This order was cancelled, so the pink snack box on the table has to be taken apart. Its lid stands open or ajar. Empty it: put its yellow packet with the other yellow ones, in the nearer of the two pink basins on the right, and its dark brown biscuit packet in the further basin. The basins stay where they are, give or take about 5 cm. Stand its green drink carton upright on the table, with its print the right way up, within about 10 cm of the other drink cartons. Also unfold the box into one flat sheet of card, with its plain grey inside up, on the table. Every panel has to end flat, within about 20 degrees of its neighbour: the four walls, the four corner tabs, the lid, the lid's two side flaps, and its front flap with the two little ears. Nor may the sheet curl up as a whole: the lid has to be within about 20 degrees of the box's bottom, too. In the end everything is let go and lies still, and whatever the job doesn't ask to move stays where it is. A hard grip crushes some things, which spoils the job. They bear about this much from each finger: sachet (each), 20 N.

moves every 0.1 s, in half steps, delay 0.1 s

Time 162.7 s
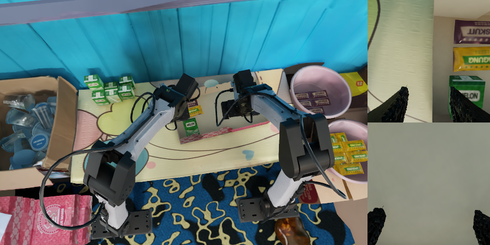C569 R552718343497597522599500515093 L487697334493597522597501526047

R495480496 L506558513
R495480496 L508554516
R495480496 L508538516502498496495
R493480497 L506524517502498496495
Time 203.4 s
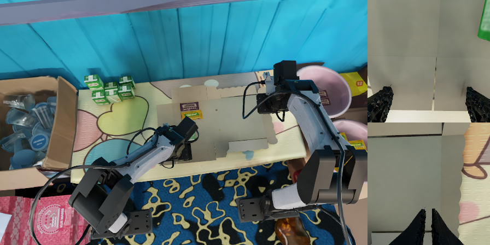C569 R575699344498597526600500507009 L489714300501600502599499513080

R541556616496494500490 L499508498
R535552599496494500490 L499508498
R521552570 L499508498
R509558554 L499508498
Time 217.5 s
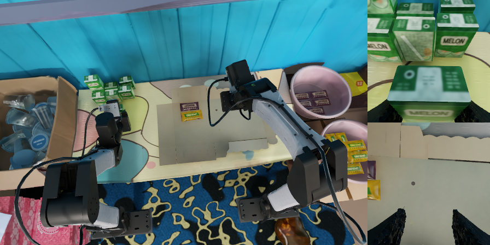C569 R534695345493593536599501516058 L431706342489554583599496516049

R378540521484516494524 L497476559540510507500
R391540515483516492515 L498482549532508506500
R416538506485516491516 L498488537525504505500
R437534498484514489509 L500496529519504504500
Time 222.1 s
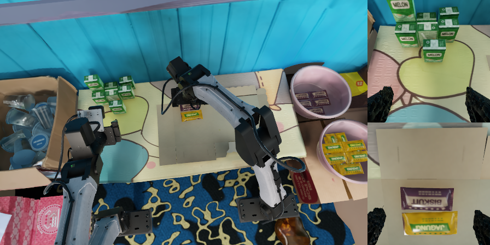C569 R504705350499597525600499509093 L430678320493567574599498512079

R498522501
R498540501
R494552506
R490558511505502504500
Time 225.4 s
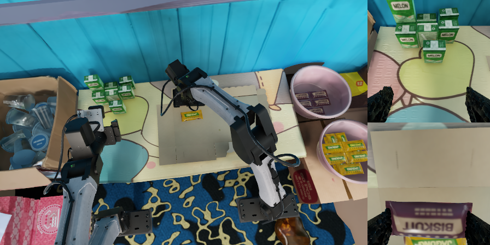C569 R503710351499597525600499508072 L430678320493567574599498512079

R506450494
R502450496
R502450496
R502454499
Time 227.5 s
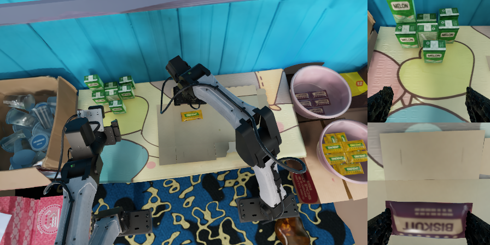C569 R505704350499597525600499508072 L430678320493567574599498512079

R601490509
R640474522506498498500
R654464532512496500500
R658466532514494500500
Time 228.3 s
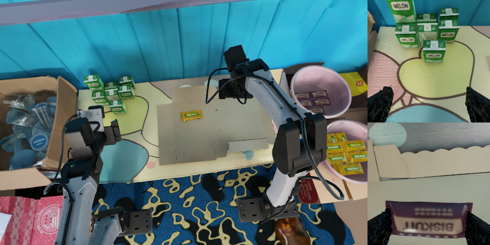C569 R556697356504596529600496501072 L430678320493567574599498512079

R653478523509484496500
R651480524509482496500
R651484524509482496500
R652484529512482497500
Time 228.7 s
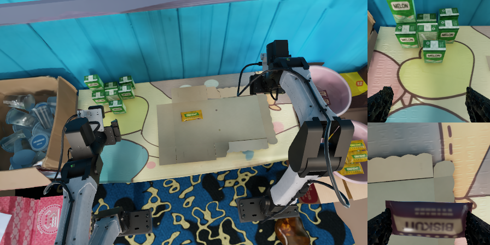C569 R583695357505595529600494501072 L430678320493567574599498512079

R654480536514484496500
R654484544514482496500
R655500545512482497500
R652520538506482498500
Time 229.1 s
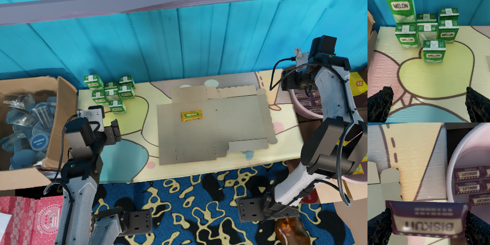C569 R607689361507593537600492501072 L430678320493567574599498512079

R652528533503484498500
R638530530502484499500
R623532525500484500500
R591556515494484506500
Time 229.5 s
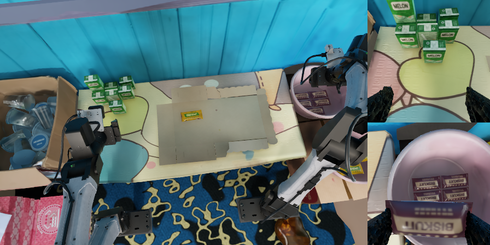C569 R633691366510591540599489501072 L430678320493567574599498512079

R566578510489486509500
R533616503481488515500
R512642500479490518500
R499644498479490518500
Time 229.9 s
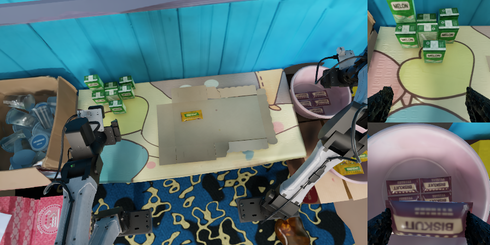C569 R643702368506593535600492504072 L430678320493567574599498512079

R498636497480492517500
R502606499487494513500
R502586499492496510500
R502568499497496507500
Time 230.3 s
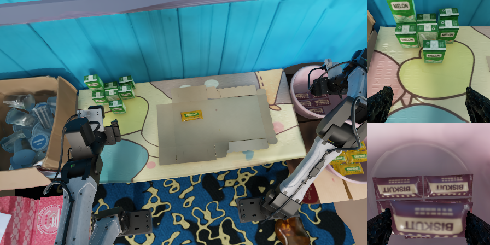C569 R642719367500597526600499506072 L430678320493567574599498512079

R503560501499496506500
R504554502
R501554497499496506500
R500550496497496507521
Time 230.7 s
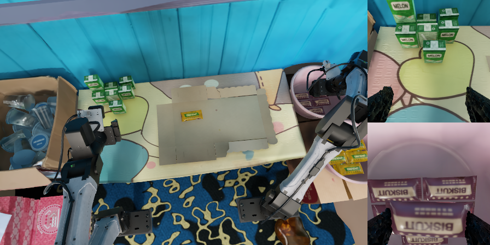C569 R642720367500596527600498507072 L430678320493567574599498512079

R498546497497496507521
R498546494497496507513
R498546494497496507500
R498540494497498507500
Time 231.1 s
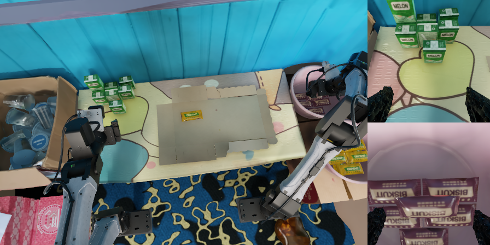C569 R642723368499596527600499507093 L430678320493567574599498512079

R497526495
R496512498
R496504498
hold
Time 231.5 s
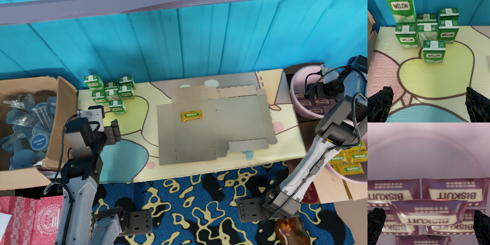C569 R642726367497597526600501508093 L430678320493567574599498512079

hold
hold
R500496500
hold
R500496500
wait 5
R500482500503500498500
R498468501
R497424502510500494500
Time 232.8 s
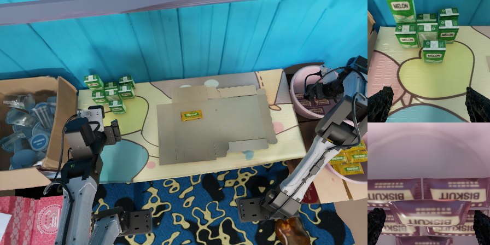C569 R641728366496597525600502508093 L430678320493567574599498512079

R500376507517500489500
R495332508524498485500
R493304512529498482500
R469326501524492485500
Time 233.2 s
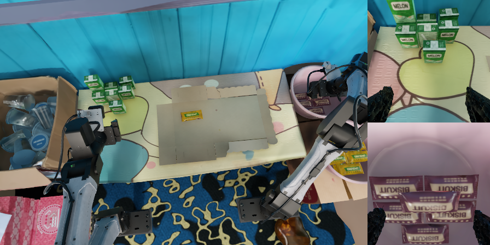C569 R643708368503594535600494508093 L430678320493567574599498512079

R449364490515484490500
R407418477505470497500
R371452473502458499500
R337468469500446500500
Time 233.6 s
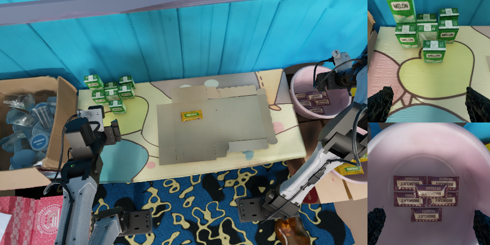C569 R633699364500593536598493517093 L430678320493567574599498512079

R326462474503438498500
R327454483509434496500
R331454485511432495500
R332460482511434498500
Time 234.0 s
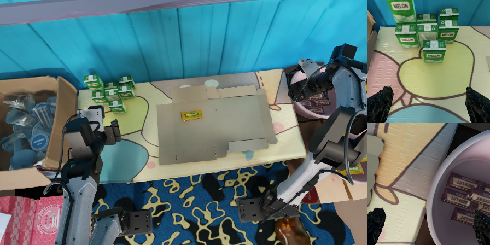C569 R604698358487595529588497547093 L430678320493567574599498512079

R331466478509434499500
R329472474509436499500
R329474470507436500500
R329480467507436500495
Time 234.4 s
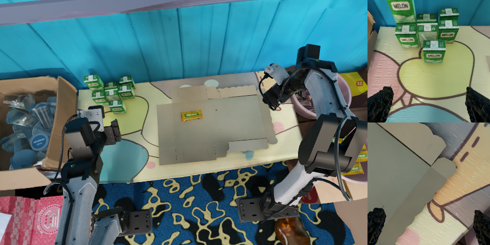C569 R576698353478595522567498575093 L430678320493567574599498512079

R330482469506438501495
R333490465504440502490
R333492465502440503493
R333500462500440504490
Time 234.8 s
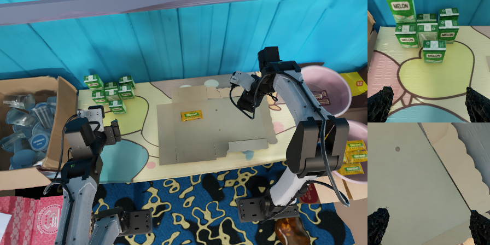C569 R548699348472595514538498592082 L430678320493567574599498512079

R333508462499440503493
R339514471498442504491
R343512475498444504494
R369506477498454504493
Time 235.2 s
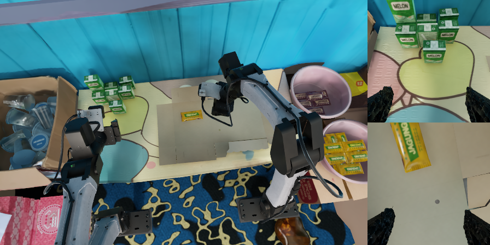C569 R521702342468595503507499600071 L430678320493567574599498512079

R391502478497460502500
R427498478496472500500
R449498483496480500500
R474496486496488500500
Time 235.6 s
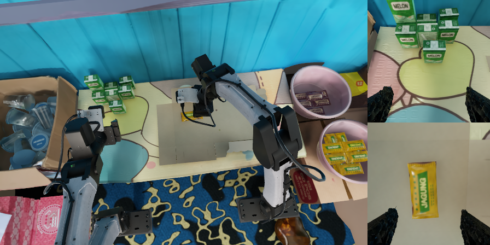C569 R507704340468595498490499600067 L430678320493567574599498512079

R486494490496492500500
R490492492496494500500
R490490492
R490492492
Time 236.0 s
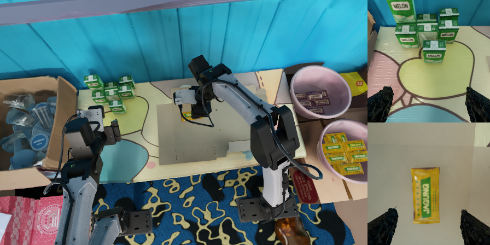C569 R506704340468595497488499599067 L430678320493567574599498512079

R490492492
R493494493
R494496494
R497500495
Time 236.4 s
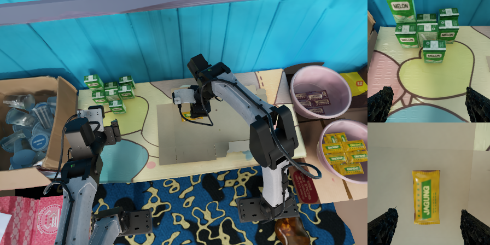C569 R505703339467594496487500599067 L430678320493567574599498512079

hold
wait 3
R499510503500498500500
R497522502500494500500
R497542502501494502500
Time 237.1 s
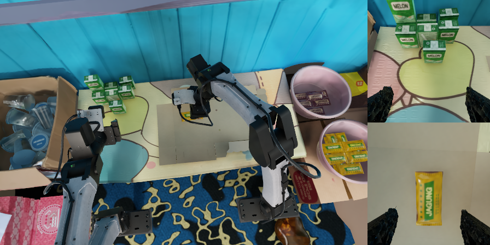C569 R505705339468595493485502599067 L430678320493567574599498512079

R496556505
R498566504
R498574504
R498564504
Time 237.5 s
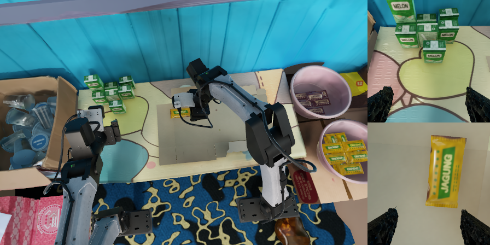C569 R505712338468594492484503599067 L430678320493567574599498512079

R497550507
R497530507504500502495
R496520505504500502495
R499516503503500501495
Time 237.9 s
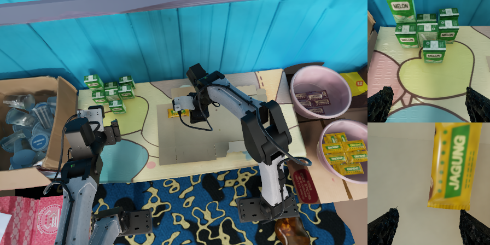C569 R504716339468594493484502599062 L430678320493567574599498512079

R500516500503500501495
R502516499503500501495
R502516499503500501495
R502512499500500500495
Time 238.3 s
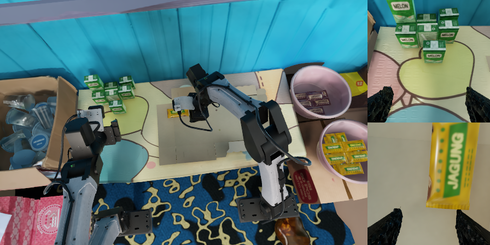C569 R504718339468594493484501599056 L430678320493567574599498512079

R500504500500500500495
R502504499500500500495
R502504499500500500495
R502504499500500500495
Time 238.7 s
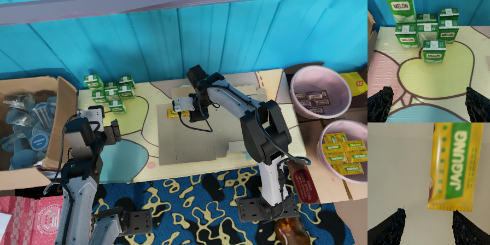C569 R504718339467594493484501599049 L430678320493567574599498512079

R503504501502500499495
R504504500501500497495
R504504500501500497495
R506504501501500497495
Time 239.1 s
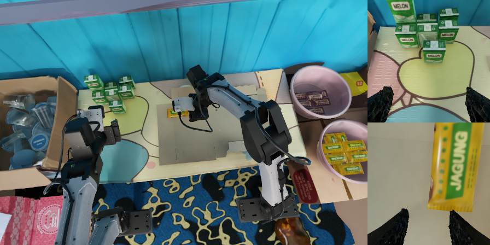C569 R504718338466594493484502599043 L430678320493567574599498512079

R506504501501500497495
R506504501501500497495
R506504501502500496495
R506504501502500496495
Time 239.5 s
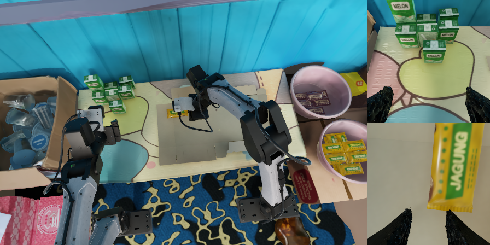C569 R504718338466594493483502599036 L430678320493567574599498512079

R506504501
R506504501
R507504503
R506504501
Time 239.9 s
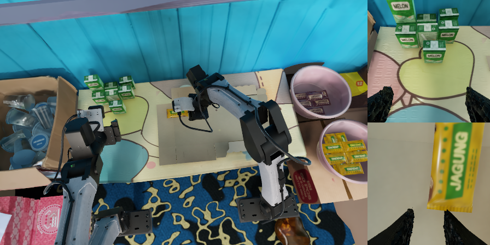C569 R504718338466594493483502599033 L430678320493567574599498512079

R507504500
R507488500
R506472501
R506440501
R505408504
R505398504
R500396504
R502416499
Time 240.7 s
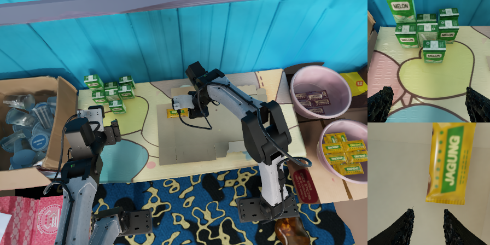C569 R504713339469595492483502599033 L430678320493567574599498512079

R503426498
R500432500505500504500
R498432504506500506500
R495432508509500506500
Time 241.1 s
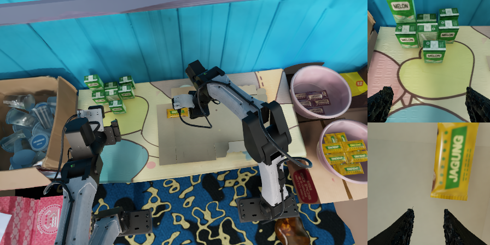C569 R505712338470595490483505598033 L430678320493567574599498512079

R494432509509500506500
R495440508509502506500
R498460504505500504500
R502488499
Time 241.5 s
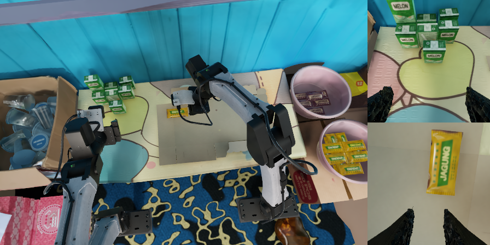C569 R504702339467594495483499599033 L430678320493567574599498512079

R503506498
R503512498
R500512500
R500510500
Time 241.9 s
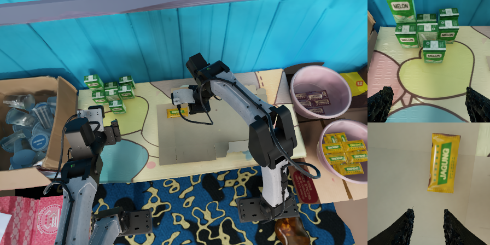C569 R504702339467594494483500599033 L430678320493567574599498512079

R500510500
R501510502
R498510501
R498510501
R498510501
R500510500
R489510502498502501505
R482510505498504501505
R457508511498506501517
R432502520500510500514
R422496519501512502518
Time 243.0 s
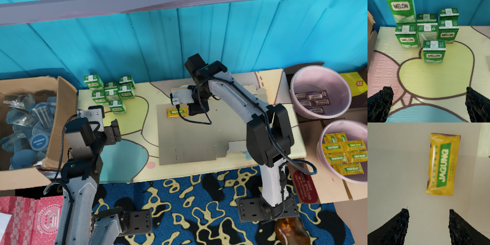C569 R500704341467594495483500599051 L430678320493567574599498512079

R430496509499514498511
R457500504495514496509
R474502505495512496500
R493504500496510493500
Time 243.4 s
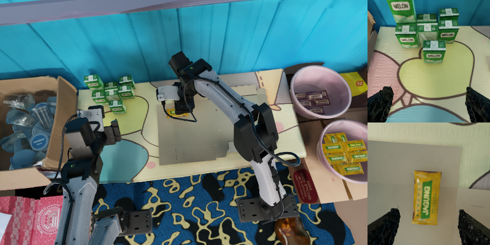C569 R489703343465594496486499599064 L430678320493567574599498512079

R501504497496508493500
R502502496497508495500
R501502497500506496500
R501502497500506496500
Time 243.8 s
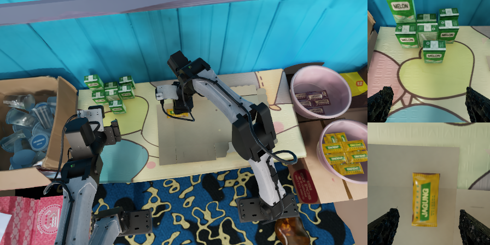C569 R489703343465594496488500599064 L430678320493567574599498512079

R501502497500504496500
hold
hold
hold
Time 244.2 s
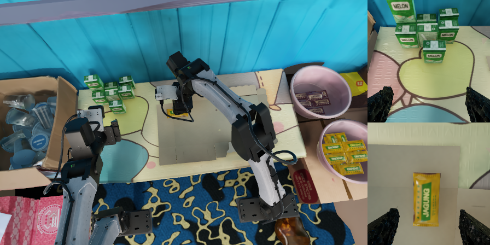C569 R490703343467594496489500599064 L430678320493567574599498512079

hold
hold
hold
R499512498
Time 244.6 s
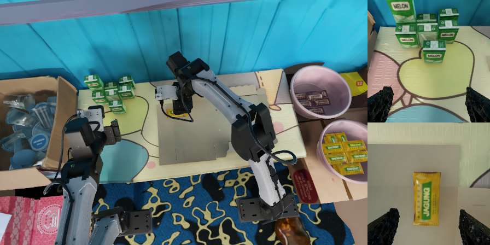C569 R490703343467594496490500599064 L430678320493567574599498512079

R500524496
R501544494
R501564494
R500570500
R494570506
